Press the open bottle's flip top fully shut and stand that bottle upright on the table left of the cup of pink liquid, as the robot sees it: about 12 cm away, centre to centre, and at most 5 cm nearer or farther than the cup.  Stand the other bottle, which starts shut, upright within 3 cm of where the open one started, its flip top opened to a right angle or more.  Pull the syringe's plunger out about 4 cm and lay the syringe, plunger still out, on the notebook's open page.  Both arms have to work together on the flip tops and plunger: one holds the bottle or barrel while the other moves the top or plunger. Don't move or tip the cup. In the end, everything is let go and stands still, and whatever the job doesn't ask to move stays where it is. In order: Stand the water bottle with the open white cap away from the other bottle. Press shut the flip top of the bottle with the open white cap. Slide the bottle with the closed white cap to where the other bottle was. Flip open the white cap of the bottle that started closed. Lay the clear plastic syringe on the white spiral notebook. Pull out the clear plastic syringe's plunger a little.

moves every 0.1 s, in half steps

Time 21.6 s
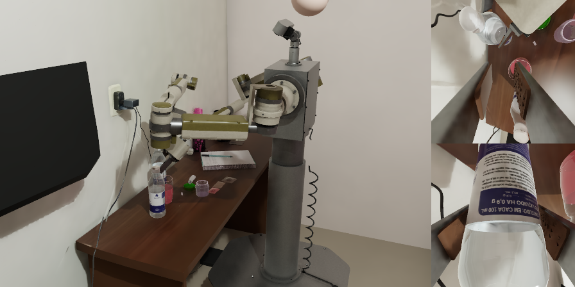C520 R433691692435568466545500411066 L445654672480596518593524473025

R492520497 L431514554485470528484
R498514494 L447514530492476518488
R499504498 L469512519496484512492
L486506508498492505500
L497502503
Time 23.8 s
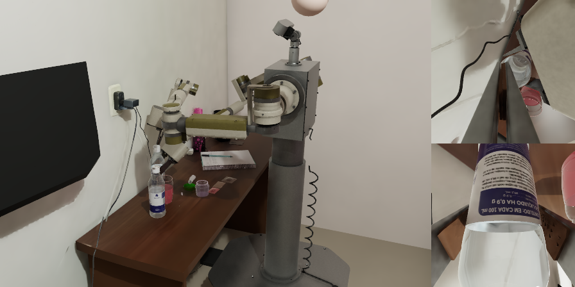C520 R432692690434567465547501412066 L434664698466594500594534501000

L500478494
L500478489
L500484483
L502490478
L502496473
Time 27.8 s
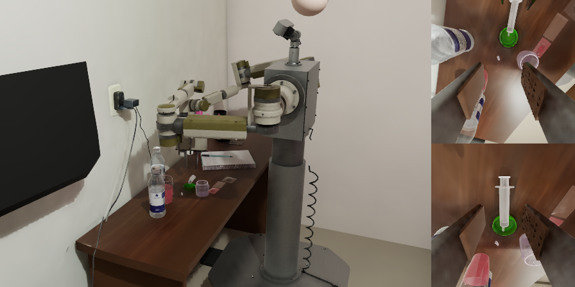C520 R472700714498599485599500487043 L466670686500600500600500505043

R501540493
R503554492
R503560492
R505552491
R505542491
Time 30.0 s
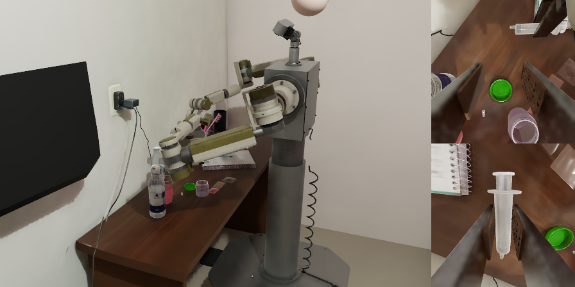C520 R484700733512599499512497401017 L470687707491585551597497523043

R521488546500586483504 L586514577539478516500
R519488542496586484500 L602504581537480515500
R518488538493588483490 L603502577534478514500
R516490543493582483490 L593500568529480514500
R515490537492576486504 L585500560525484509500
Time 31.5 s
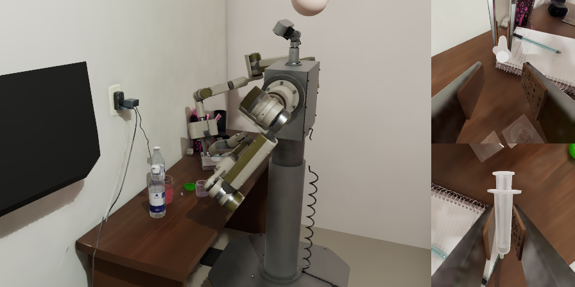C520 R491696748516594470412500453017 L500688731462556573589500547043

L494504511
R500500500500500500504 L489508522
L483512528503500501500
R500500500500500500490 L479514534
L480514530
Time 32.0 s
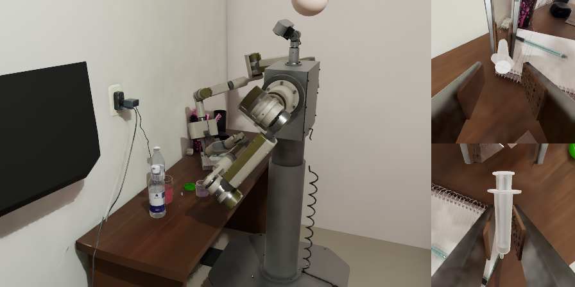C520 R491696748516594470412500453017 L496691738462555574589500546043

R500500500500500500504 L486508523
L495504513501500502471
R500500500500500500490 L499500503501500502471
L498500501500498500490
R500500500500500500504
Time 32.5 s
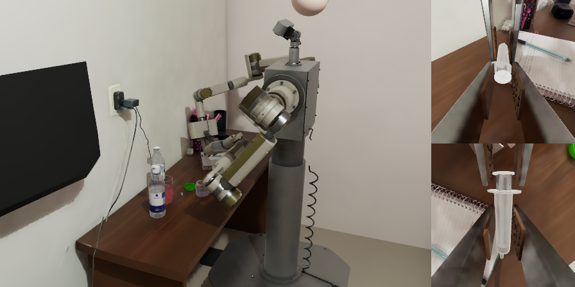C520 R491696748516594470412500453017 L495691740461555574589500546019

hold
R500500500500500500490
L505498491500500500506
R500500500500500500504 L508494484
L511492478
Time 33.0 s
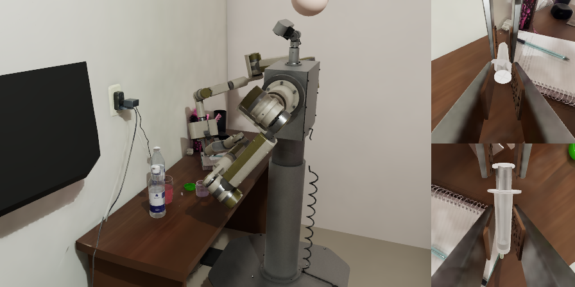C520 R492696747516594470412500453017 L496691739461555574588500547019

R500500500500500500490 L512490476
L514490475
R500500500500500500504 L514492475
L511494480
R500500500500500500490 L509494485
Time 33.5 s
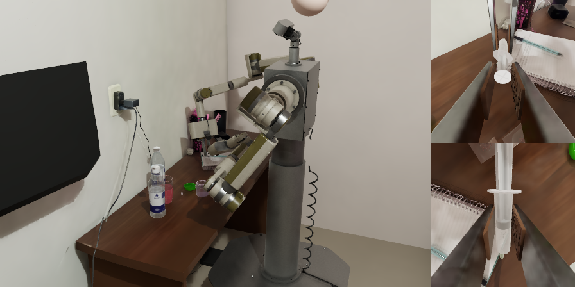C520 R492696747516594470412500453017 L499688732461555574588500547019

L503496492500500500519
R500500500500500500504 L501500497500500500519
L500500500500500500506
R500500500500500500490
hold
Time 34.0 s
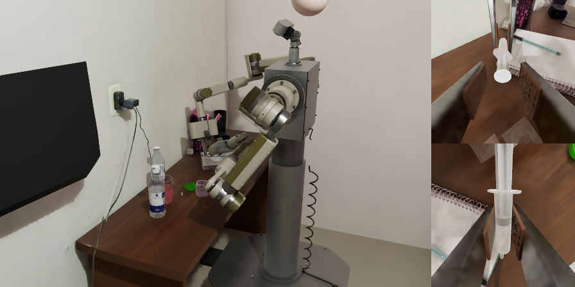C520 R492696748516594470412500453017 L500688732461555574588500547037

R500500500500500500504
L508488484
R500500500500500500490 L519476466
L519476466
R500500500500500500504 L516480470
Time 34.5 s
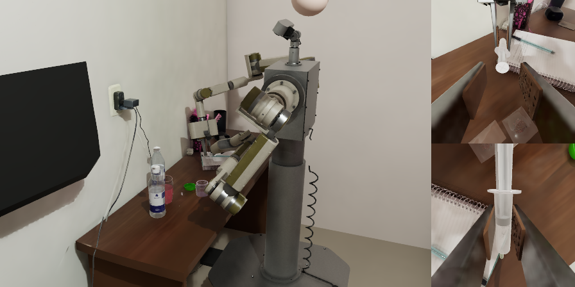C520 R492696748516594470412500453017 L503683726461554574588500547037

L508488484
R500500500500500500490 L501498497
hold
R500500500500500500504
hold
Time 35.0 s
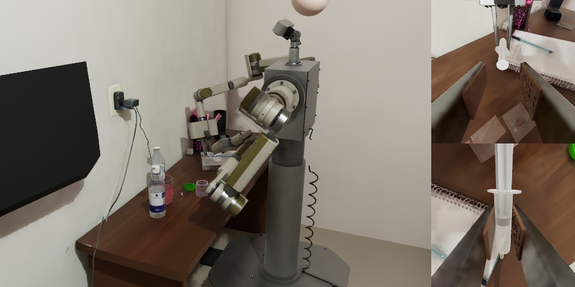C520 R492696748516594470412500453017 L504682724461554574588499547037

R500500500500500500490
R509502505502490504490 L488500487
R516504513503478507504 L475502476
R528508525506458510500 L465504467
R537512532508444514490 L458504461
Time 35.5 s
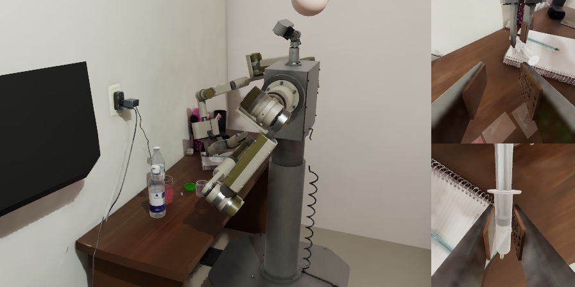C520 R495697751516596477426496433017 L498683719461555574589500546037

R542514535509438518490 L456506460
R546516538509434518504 L456504462
R544516538509436518500 L466504469
R548516539509434518490 L475502476
R546514538509438516490 L487502488
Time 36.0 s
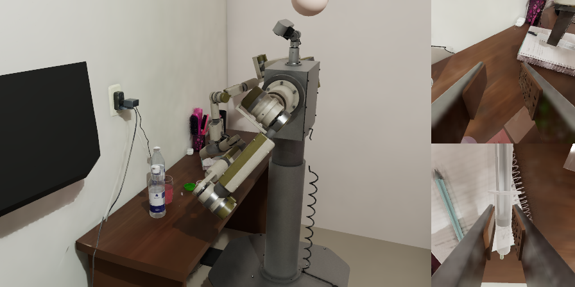C520 R506700760508599493476495403017 L490684711461555574589500547037

R540512534509444516504 L497502497
R532522526507458512500
R528530521505472507490
R521532513502486504490
R511532506500496500504
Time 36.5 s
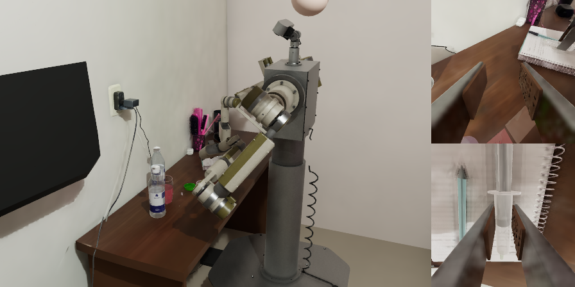C520 R514707767500600500511500401017 L489684711461555574588500547037

R509528505
R506522504500500500490
R504512500500500500517
R502504499500500500518
R500500500500500500507
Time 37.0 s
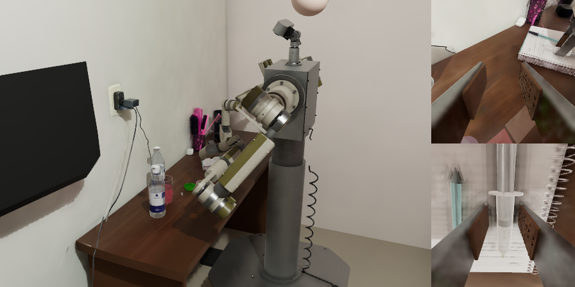C520 R514710767500600500512500401034 L489684711461555574588500547037

hold
hold
hold
R500482500
R500462500
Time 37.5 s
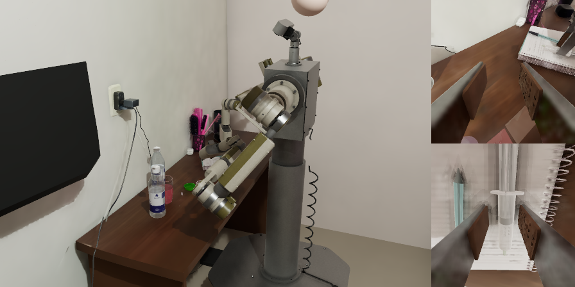C520 R514708768500600500512500401034 L489684711461555574588500547037

R498434501
R498418501
R496418502
R494426502
R494446502
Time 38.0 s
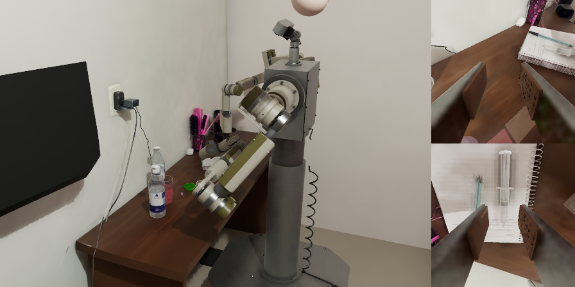C520 R515689767500600500512500401034 L489684711461555574588500547037

R496464502
R498482501
R498494501
hold
hold
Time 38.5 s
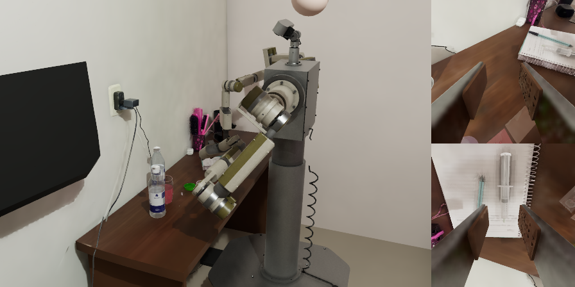C520 R514686768500600500512500401034 L489684711461555574588500547037

hold
hold
hold
hold
hold
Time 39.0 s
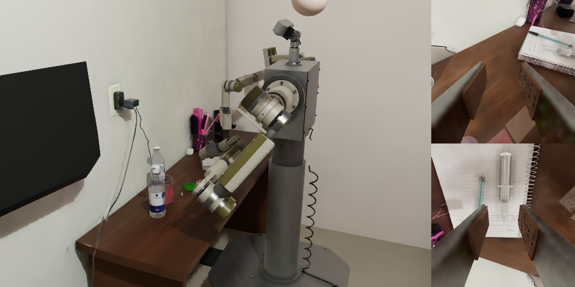C520 R514686768500600500512500401034 L489684711461555574588500547037

hold
hold
hold
hold
hold
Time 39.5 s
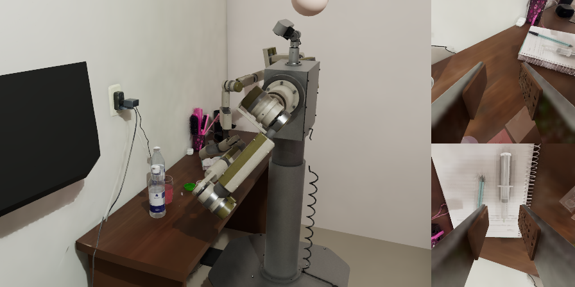C520 R514686768500600500512500401034 L489684711461555574588500547037

done
